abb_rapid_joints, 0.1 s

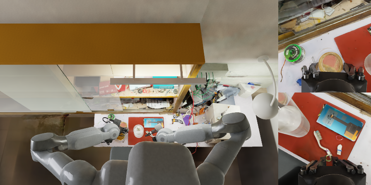R joints 9 50 -94 116 118 -17 53, 283 -92 42, 14 9 -99, 53 -85 0, 16. L joints 22 -39 60 -105 -90 26 -45, 355 146 12, 36 -14 -93, -34 -94 0, 71. Camera 39 10 1448, 37 2 -93, 5 -100 0
T_ROB_R: MoveAbsJ [9.1,50.1,-94.1,115.9,117.5,-17.2,52.6], vmax, fine, tool0;
T_ROB_R: g_MoveTo 16.0;
T_ROB_L: MoveAbsJ [22.3,-38.5,59.7,-105.1,-89.7,26.0,-45.2], vmax, fine, tool0;
T_ROB_L: g_MoveTo 70.9;

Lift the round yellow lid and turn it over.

T_ROB_R: MoveAbsJ [6.4,57.2,-93.0,113.6,118.0,-15.9,54.8], vmax, fine, tool0;
T_ROB_R: g_MoveTo 10.6;
T_ROB_L: MoveAbsJ [22.8,-38.4,59.2,-105.2,-89.7,26.0,-45.4], vmax, fine, tool0;
T_ROB_L: g_MoveTo 60.6;
